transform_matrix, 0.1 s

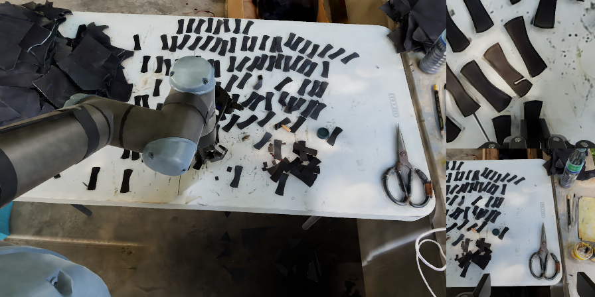R 380 -358 413, 49 0 -87, 0 -100 0, 88. L 477 74 12, -4 0 -100, -42 -91 1, 16. Camera 147 1 753, 43 3 -90, 6 -100 0
right matrix: 0.873 -0.001 0.488 0.380 -0.003 -1.000 0.002 -0.358 0.488 -0.003 -0.873 0.413; gripper: 0.088
left matrix: 0.908 -0.418 -0.037 0.477 -0.418 -0.908 0.002 0.074 -0.034 0.014 -0.999 0.012; gripper: 0.016

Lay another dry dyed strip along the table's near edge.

left matrix: 0.907 -0.419 -0.037 0.477 -0.420 -0.908 0.002 0.074 -0.035 0.014 -0.999 0.027; gripper: 0.000
